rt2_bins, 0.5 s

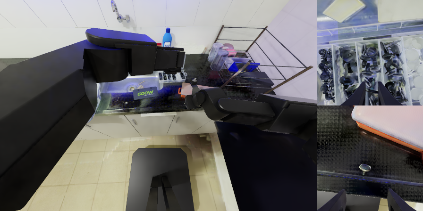R 470 -152 50, 37 8 -93, 20 -98 0, 41. L 708 -61 62, 49 0 -87, -2 -100 -1, 13. Base. Camera 219 24 468, 50 -1 -87, 0 -100 1

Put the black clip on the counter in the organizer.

0 133 135 130 131 122 123 148 130 128 129 128 124 128 255 128 128 128
